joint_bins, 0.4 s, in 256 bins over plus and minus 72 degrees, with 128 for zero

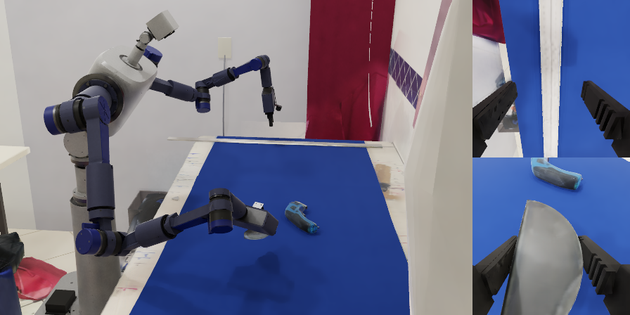R joints -43 54 113 -94 81 103 -63, 538 -447 90, 33 68 -65, 90 -43 -1, 49. L joints -3 47 -52 -84 -59 107 -23, 524 587 105, 14 0 -99, -1 -100 0, 59. Camera 609 -1840 814, -10 93 -34, 99 10 0

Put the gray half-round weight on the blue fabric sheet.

137 144 109 120 113 120 141 16 128 128 128 128 128 128 128 183
